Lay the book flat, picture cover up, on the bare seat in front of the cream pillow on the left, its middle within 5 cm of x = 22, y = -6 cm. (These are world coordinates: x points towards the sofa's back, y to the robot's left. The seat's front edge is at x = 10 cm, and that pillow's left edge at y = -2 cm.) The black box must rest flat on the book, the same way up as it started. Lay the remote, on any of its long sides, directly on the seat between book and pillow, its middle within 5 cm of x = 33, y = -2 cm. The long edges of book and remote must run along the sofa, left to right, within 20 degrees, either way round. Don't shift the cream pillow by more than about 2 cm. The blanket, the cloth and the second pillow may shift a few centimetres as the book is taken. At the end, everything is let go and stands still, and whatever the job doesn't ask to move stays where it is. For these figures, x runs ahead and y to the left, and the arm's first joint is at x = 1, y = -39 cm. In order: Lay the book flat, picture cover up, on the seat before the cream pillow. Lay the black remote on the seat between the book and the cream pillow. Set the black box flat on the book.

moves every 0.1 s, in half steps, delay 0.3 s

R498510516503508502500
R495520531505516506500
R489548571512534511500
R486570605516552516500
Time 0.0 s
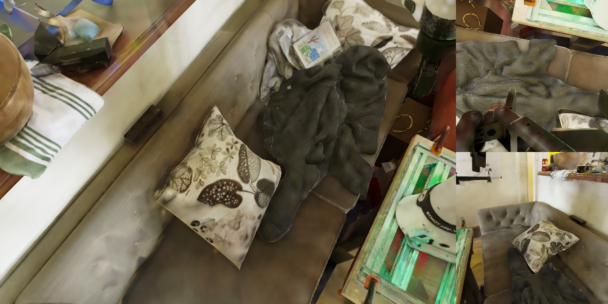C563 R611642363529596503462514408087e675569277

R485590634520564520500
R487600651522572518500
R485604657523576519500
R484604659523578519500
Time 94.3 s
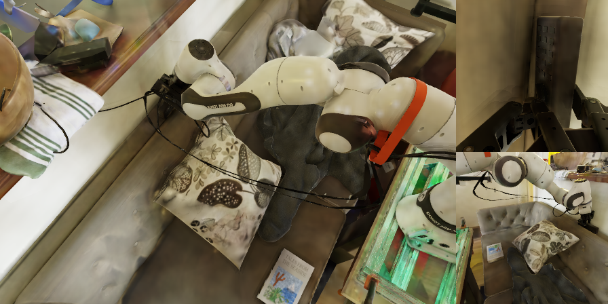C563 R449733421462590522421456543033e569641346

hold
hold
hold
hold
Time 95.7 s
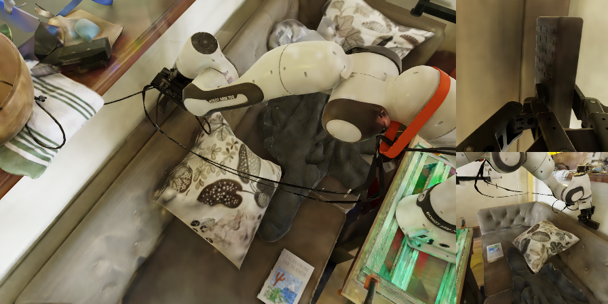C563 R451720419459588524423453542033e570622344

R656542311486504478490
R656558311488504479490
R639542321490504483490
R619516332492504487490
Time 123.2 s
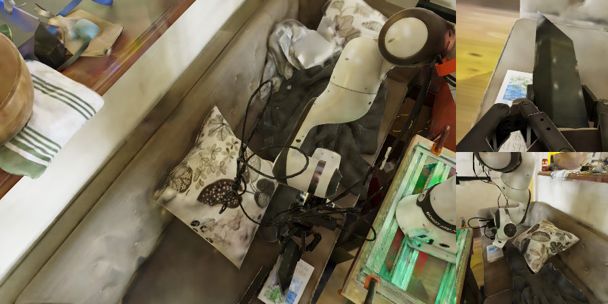C563 R549758280468555423407497536052e596620371

R497604480
R500602480
R501600478
R496586482
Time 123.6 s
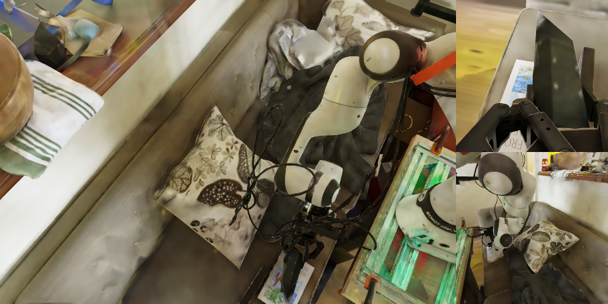C563 R553770277468554422407496536052e595635373

R489574487e470558473
R482554494e470536473
R476536500
R470522501
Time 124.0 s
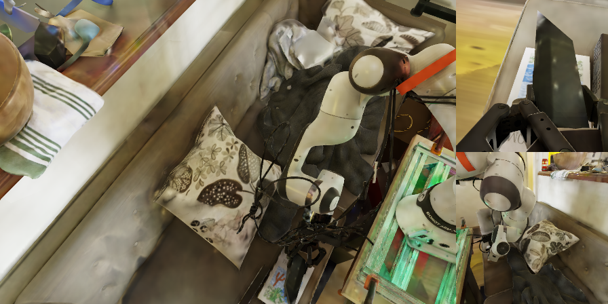C563 R557781273467554422407496537052e594645372

R469514502498502506490
R470512503498504506490
R470512503498504506490
R478512504
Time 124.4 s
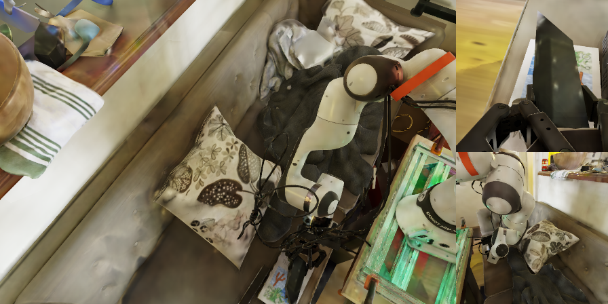C563 R558784273468555423407497536052e593647371

R486510499
R495508496
R501504496
hold
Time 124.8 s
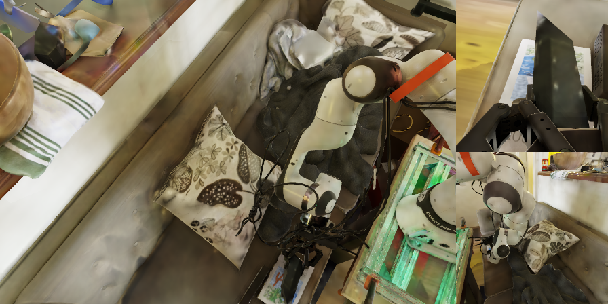C563 R554785274466554423407494537052e592648370

hold
hold
R499496502
R499496502
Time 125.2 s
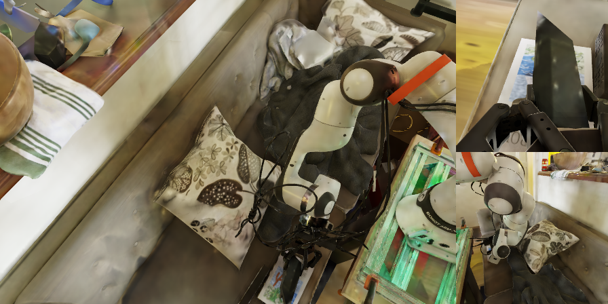C563 R554786273466554423407495537052e591649370

R499496502
R499496502
R499496502
R499496502
R499496502
R499496502
R499496502
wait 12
R500506503
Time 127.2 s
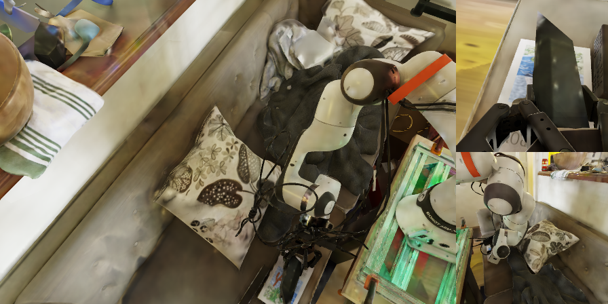C563 R554785273465554423408494538052e591649370

R502512501
R502514501
R502520501e478502482
R502526501e472504477
R500528500
R497530500
R496532499
R496530499
R497534500e463508469
R497536498e463512466
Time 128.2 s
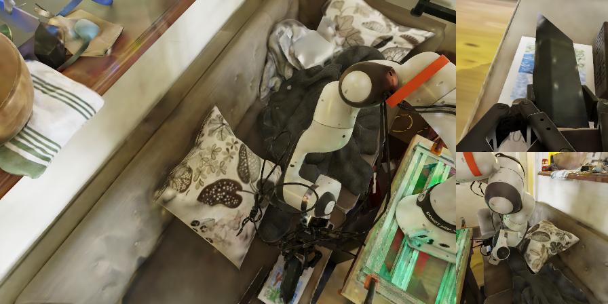C563 R555787273465553423408494538052e590649368

R500536497
R498536496
R497536498
R500500500
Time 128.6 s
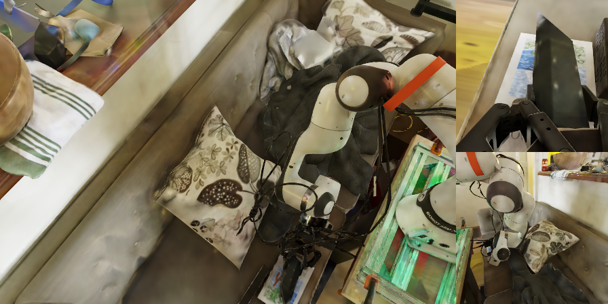C563 R555789274465553423408494538052e588649367

R500500500500500500490
hold
hold
hold
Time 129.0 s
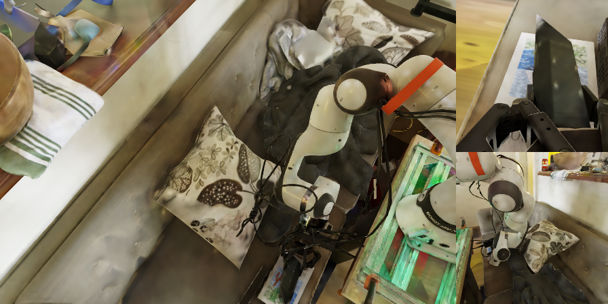C563 R554789273465553423408494538052e586649366

R502502497e500504500
R502502497e500504500
R504502498
R501502498500498500523
R501504498500498500523
R501504498500498500523
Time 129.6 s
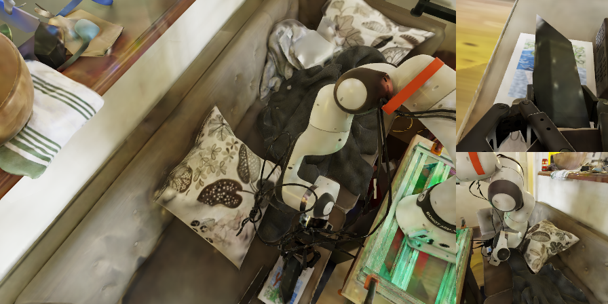C563 R554789273465553423408494538052e586649366

R501504498500498500517
R503504500500500500509
R502504501
hold
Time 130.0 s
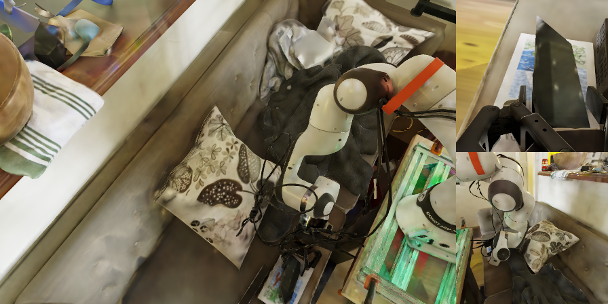C563 R554789273465553423408494538074e586649366

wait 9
R499494502
R498484503
R499462509
R499440512e498436506
R498410520e500404510
